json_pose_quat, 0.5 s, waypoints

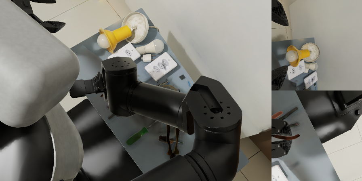R 232 78 78, -7 23 -97, 44 88 17, 9. L 264 352 244, 78 -18 -59, -23 -97 0, 92. Camera 151 -201 971, 18 24 -95, 79 -61 0
{"right": {"position": [0.232, 0.078, 0.078], "rotation": [0.059, -0.222, -0.968, -0.103], "gripper": 0.009}, "left": {"position": [0.264, 0.352, 0.244], "rotation": [0.053, 0.887, -0.102, 0.447], "gripper": 0.092}}

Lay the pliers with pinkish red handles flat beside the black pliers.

{"right": {"position": [0.209, 0.142, 0.041], "rotation": [0.033, 0.001, -0.990, -0.134], "gripper": 0.000}}
